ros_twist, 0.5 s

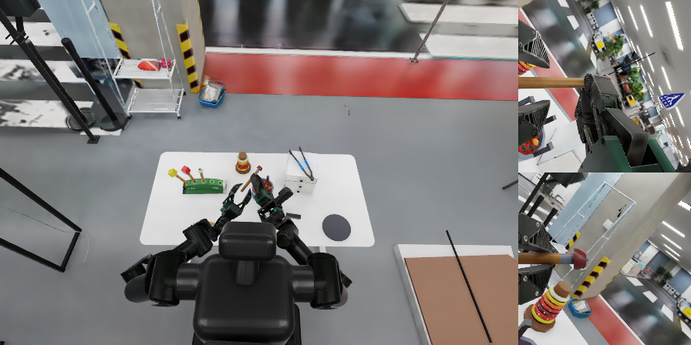R 536 -17 251, 94 33 -12, 13 -63 -76, 14. L 489 26 218, 90 -43 -9, -43 -81 -41, 41. Camera -169 -22 1339, 55 -1 -83, 1 -100 2

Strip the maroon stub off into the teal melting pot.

right_twist: {linear: {x: 0.000, y: 0.000, z: 0.000}, angular: {x: 0.00, y: 0.00, z: 0.00}}
right_gripper: {position: 0.000}
left_twist: {linear: {x: 0.026, y: -0.012, z: -0.003}, angular: {x: 0.00, y: 0.00, z: 0.00}}
left_gripper: {position: 0.042}
